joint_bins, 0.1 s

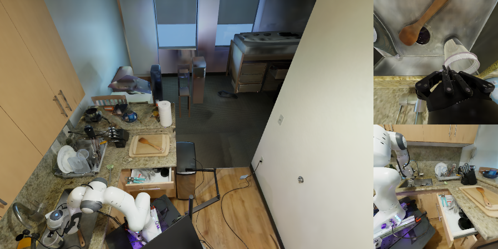R joints 47 35 4 -114 -32 178 28, 421 583 3, 30 39 -87, -79 61 0, 8. Camera -611 77 1547, 58 -47 -67, -63 -78 0

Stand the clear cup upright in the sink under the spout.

127 128 129 128 128 127 127 129
